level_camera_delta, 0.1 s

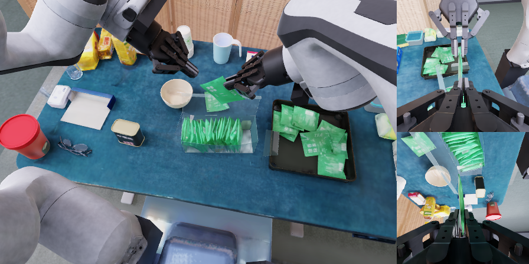R 80 478 388, -66 70 25, -35 -1 -94, 8. L -21 468 417, 77 57 -29, -36 0 -93, 2. Camera 810, 0 88 47, 100 0 0

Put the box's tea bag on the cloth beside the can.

R500500500500500500493 L500500500500500500539
